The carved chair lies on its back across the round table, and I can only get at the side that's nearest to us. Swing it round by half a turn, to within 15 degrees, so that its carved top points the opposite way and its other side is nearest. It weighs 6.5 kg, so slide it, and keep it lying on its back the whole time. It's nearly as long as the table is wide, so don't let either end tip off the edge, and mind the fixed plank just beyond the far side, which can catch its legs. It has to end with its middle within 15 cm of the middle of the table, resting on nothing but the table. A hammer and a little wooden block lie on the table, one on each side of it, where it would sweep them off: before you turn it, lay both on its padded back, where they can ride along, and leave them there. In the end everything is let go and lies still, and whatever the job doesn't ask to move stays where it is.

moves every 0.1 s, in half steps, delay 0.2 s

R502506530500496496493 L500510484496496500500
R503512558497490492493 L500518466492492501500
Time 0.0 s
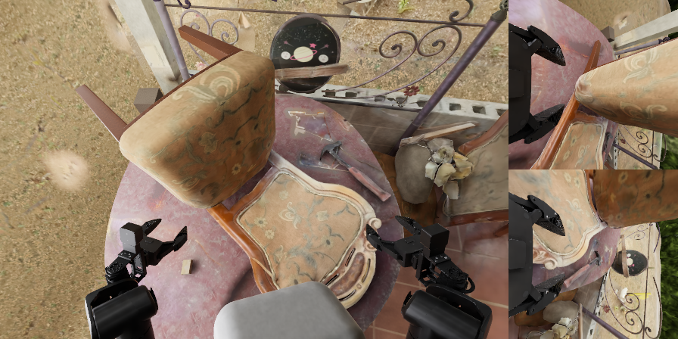C561 R588695308480557580597497526093e574688191 L419698309523559578596499472093e427687190

R501514574497488490494 L503522457490490501500
R502508548499494492500 L505514471494494501500
R500510546499492492492 L507514471494494501492
R501514560497490490493e548488549 L502520464490490503492
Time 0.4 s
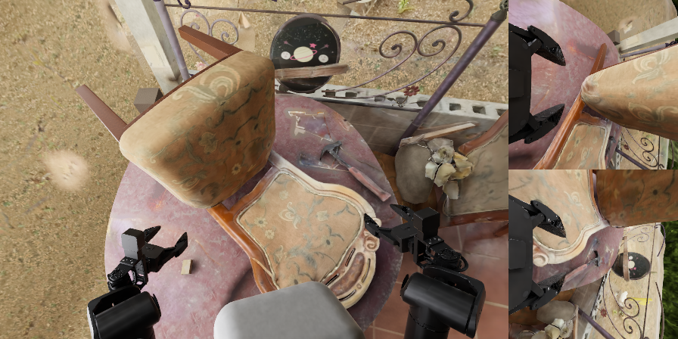C561 R588697318479559578595493531086e581688199 L419701303519563576597499477093e429687186

R503516574497488490494e552484562 L505524457488490501493
R502508546499492494500 L507514473494494501500
R502510546497494494493 L505514473494494501495
R501514560497490490493 L504518463492492501500
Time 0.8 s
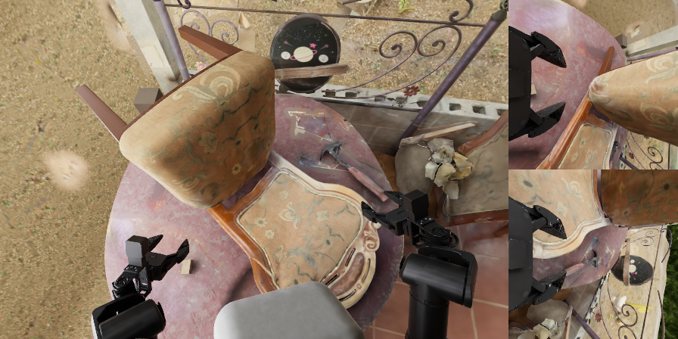C561 R589699330478561576592488537079e589686208 L419705296513567573599499484085e431685182

R503514574499488488494 L503522457490490501500
R502510546497494494500 L503516471494494501500
R498512547497494494493 L505516473494496501495
R497518561497490492493 L502520464494494501500
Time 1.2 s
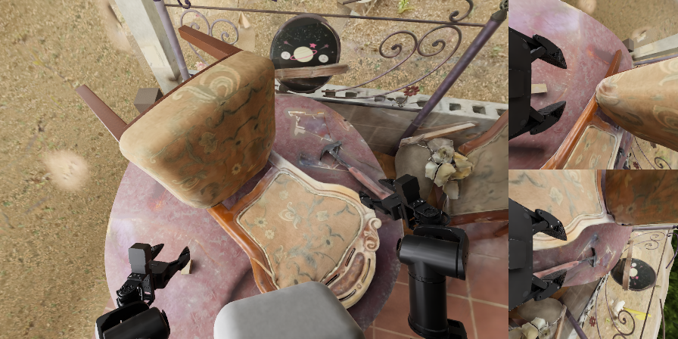C561 R589702341477564573589483543073e593683218 L419708290508571570599499489081e435683177

R499522571497490490495 L505524457492492501500
R496528567497492492493 L503528455492492501500
R492534563499492494495 L507528457494494499500
R491538561497494494500 L496528454494494501500
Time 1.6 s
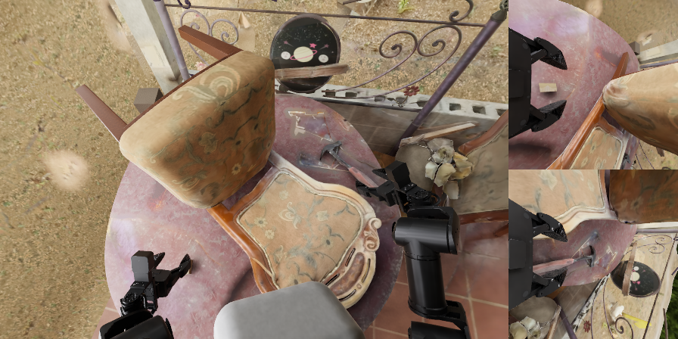C561 R588706353476566571585479548066e595680228 L420712283504574567600500494077e439680170

R485544558497496494495 L488526453494494503495
R481544557500496496500 L492528453496496502495
R482546549498496498500 L492530455
R490532531 L494526465494498503500
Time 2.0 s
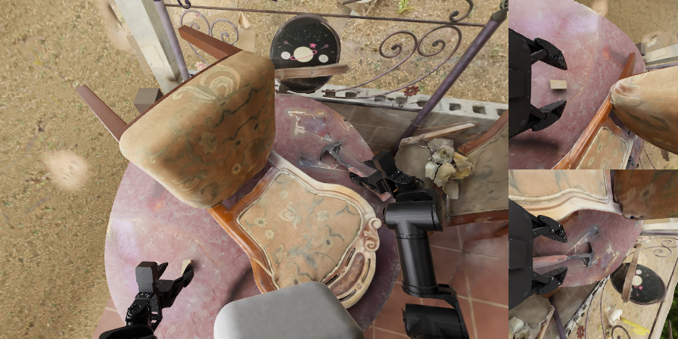C561 R586713365476568570582476552061e593678238 L421717276503575566600499497075e438670159

R489524528498498498495 L497522472
R491524527 L502516480e483460474
R489524526500498498500 L501520476e477458475
R492520521 L498516480
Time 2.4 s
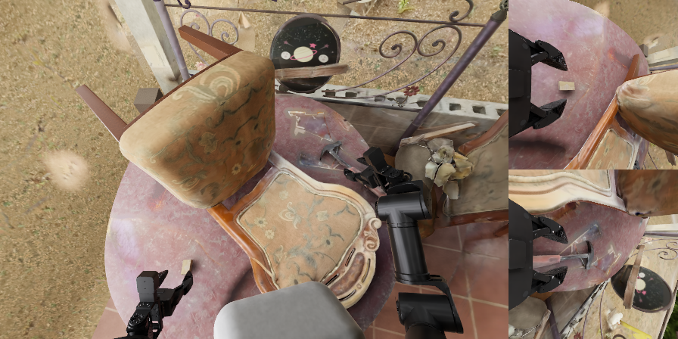C561 R584720372475569568581475554057e590677244 L420721270501576565600500498072e438661151

R494516515 L500514484
R495512513500498498500 L501510488e474472489
R495510511 L501508488e467470490
R495508511 L497508488
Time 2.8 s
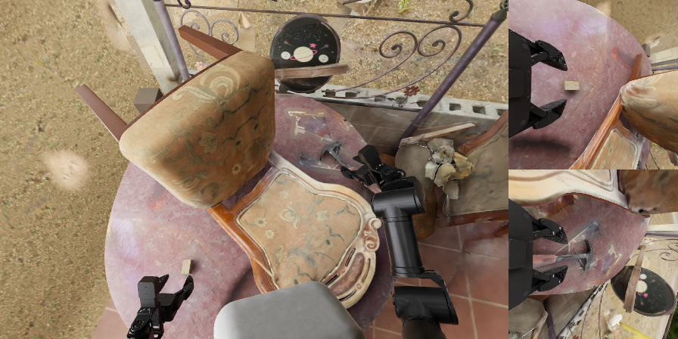C561 R583723376475569568580475554055e589675248 L421723267501576565600500498072e435655148

R495508509 L499508490
R497508508 L499508492e471476495
R497510508 L501508492e461472495
R497506506 L499508492
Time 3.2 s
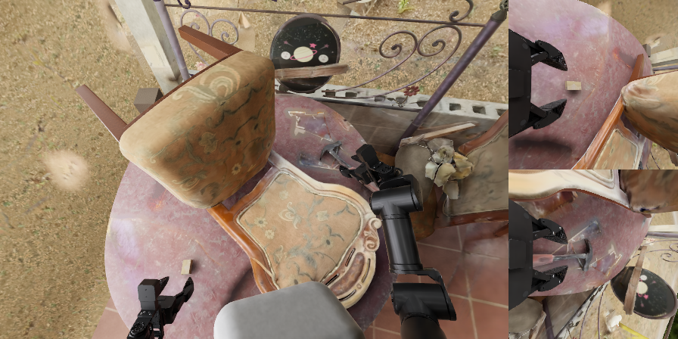C561 R582725378475569568579474555055e588675249 L420724266501576565600500498072e431651146

R496502502 L500504496
Le488492499
Le488492499
hold
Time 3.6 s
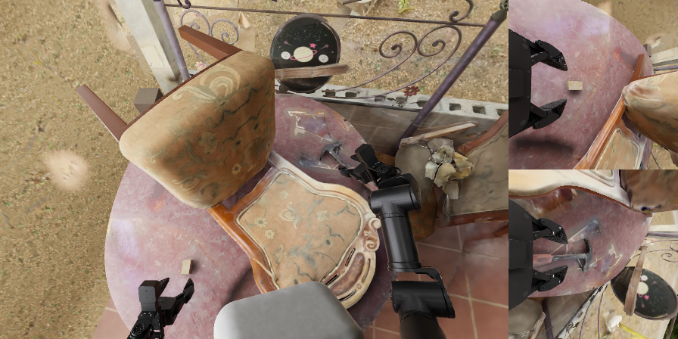C561 R582726379475569568579474555055e587674250 L420725265501576564600500498072e427648146

hold
hold
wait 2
R498518516 L500520514500500500493
R496534531 L500538530500500500493
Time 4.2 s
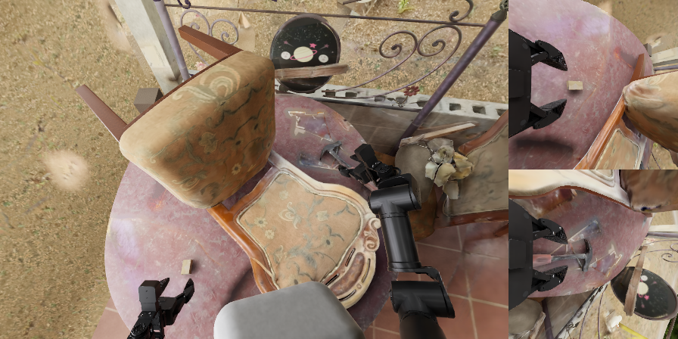C561 R582726379475569568579474555055e587674251 L421725265501577564600500498072e425648146

R492540531498500500494 L503544538500500498489e456542538
R493530527498502500494 L504538536500500498493e452530536
R494520521498502500495 L503528524500502500495
R496516517 L504520520
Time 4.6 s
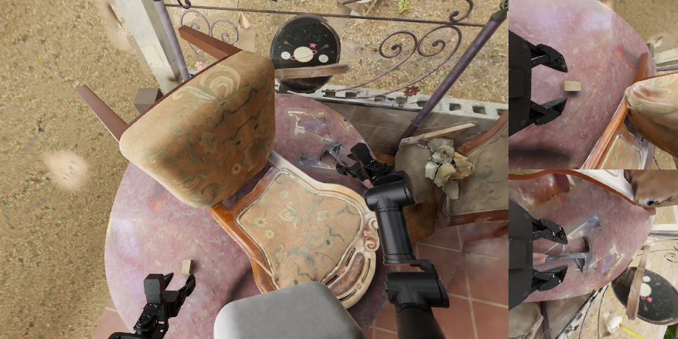C561 R581732384476569568579474555052e584671256 L420732270501577564600500499063e421653151

R496516517 L502516516
R496516515 L502514516e478508517
R497510508 L503510510e477500511
R499508506 L503508508
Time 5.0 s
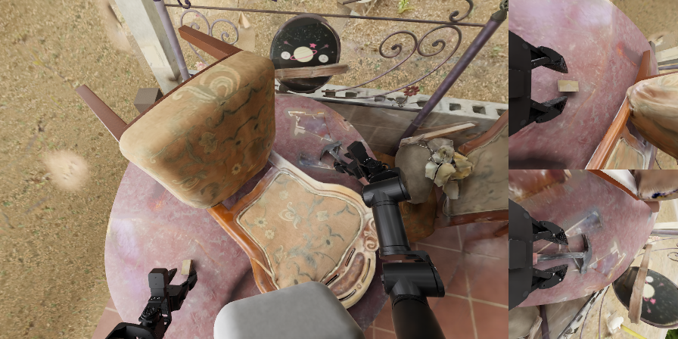C561 R580735388476569568580474555049e581668261 L420736273501577564600500499060e417657154

R499508506 L503508508
R497510506 L501508510
R497508508 L501508510
R497508508 L501508510
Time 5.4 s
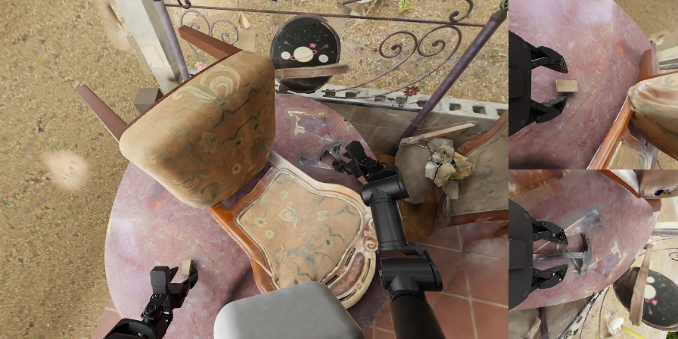C561 R579737389476570568580474555049e580666264 L420738275501577564600500498060e414658156

R499506506 L503508510e487504510
R500504502500500500460e507490507 L503504508500500500460e487500508
R500502500500500500460 L502502504500502500460
R506502499500498498460 L502500502500500500460
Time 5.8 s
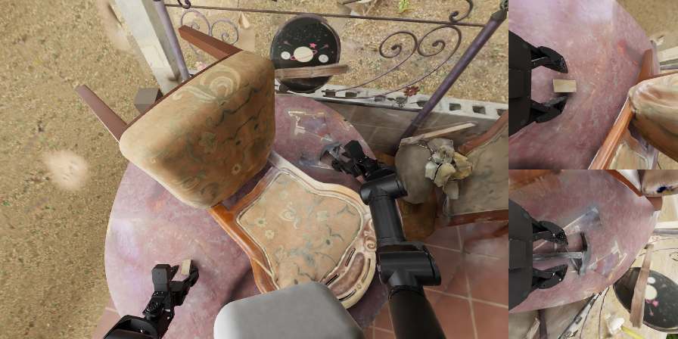C561 R578738391476569568580475554045e579663266 L420740276501577564600500498056e413659158

R500504498498500500477 L502500500500500500467
R500504496498500500479 L502500500500500500471
R500504496500500500479 L502500500500500500471
R502504496500500500479 L502500500500500500471
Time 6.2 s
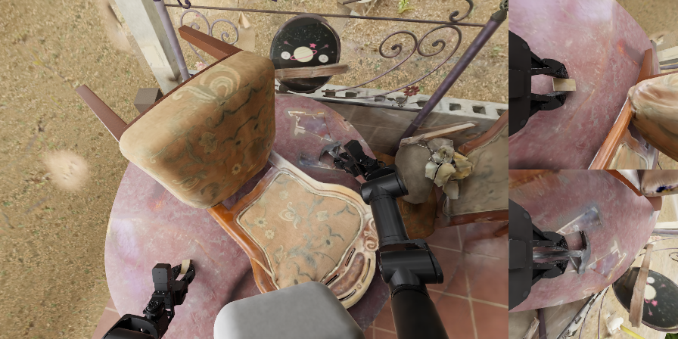C561 R579738391476569568580474555022e580662267 L420740277501577564600500498030e412659158

R502504498
R502504498
R502504498
hold
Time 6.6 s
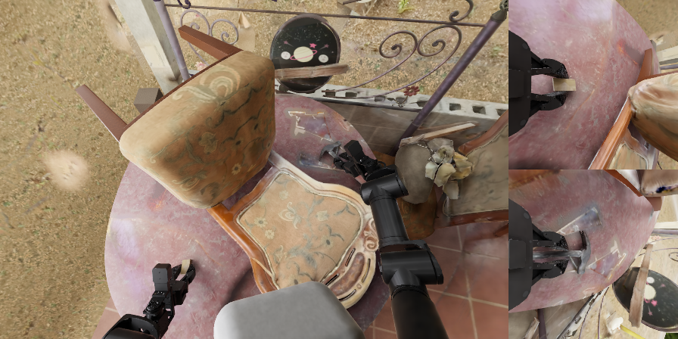C561 R578738391476569568580474555022e580663266 L420740277501577564600500498030e412659158

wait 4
R500496498 L502476502
R500492498 L502450504500502500490
R500488500 L503426512504506500490
R500484502 L501422512504506502490
R501482506 L503426512502506502490
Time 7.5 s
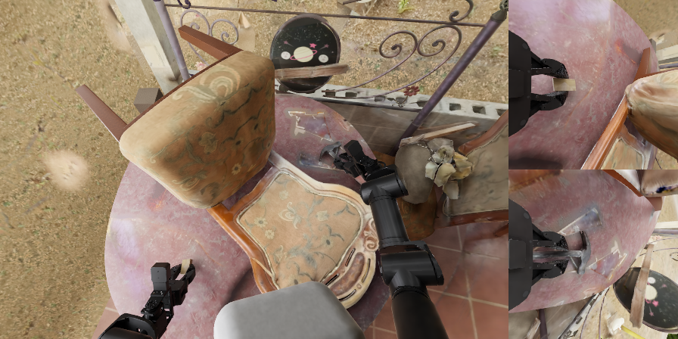C561 R578738390476570567580474555022e580663266 L422734277503577563600499497030e412659158

R501476508 L508428517502506502490
R501468508 L511424525504508502490
R499464510 L511428525504508502490e478522533
R498458516506498499490 L526444531504508502490e471528546
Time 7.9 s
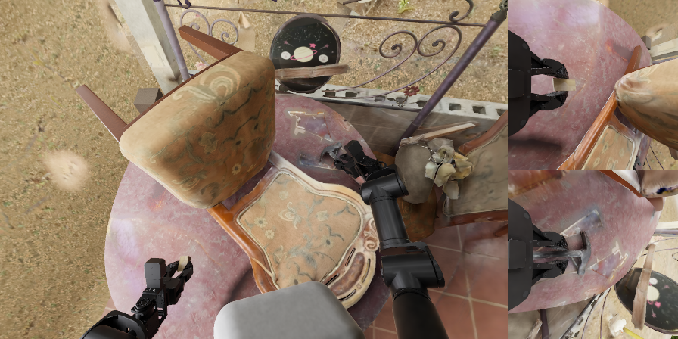C561 R579738389476571566580476555022e581664265 L425720278506578563600498492030e410660160

R498452518508498501490 L543462535504510503490
R500452518508500501490 L550470534504510502490
R498454516506500499490 L559482535504510498490
R496452517506498499490 L561490539504510498490e459512563
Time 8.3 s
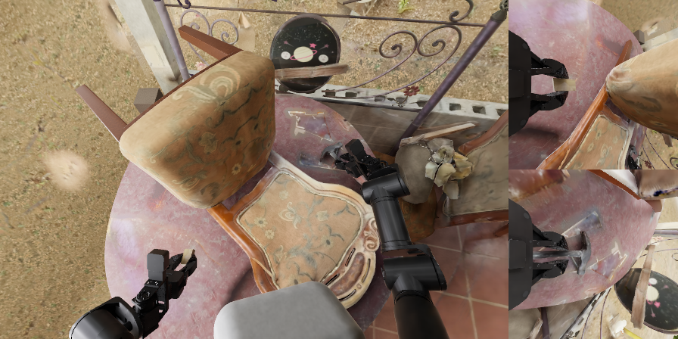C561 R579735388476572566580476555022e582665263 L432711282509577563599499486030e406666170

R496448519508498499490e516494498 L569496536502512498490e446500567
R498456518508498499490 L549504518500510500490
R498458516508498499490 L551500522502510500490
R496452517506498501490 L560498529500510500490e474510570
